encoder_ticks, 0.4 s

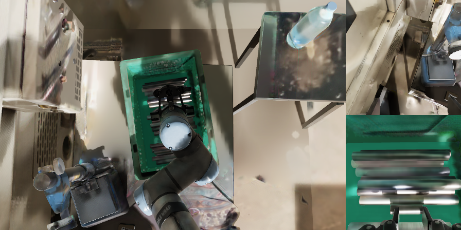R joints -73 -123 -101 -28 81 27, 708 -269 38, 33 -7 -94, -19 -98 0, 34. L joints -77 -53 -113 -77 84 12, 363 225 427, 47 0 -88, 0 -100 0, 88. Camera 572 -242 1020, 11 -2 -99, -34 -94 -2
1221,650,893,1729,2966,2352,34,1177,1445,766,1171,3000,2181,88

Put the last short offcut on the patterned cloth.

1223,659,896,1719,2966,2354,15,1177,1445,766,1171,3000,2181,88
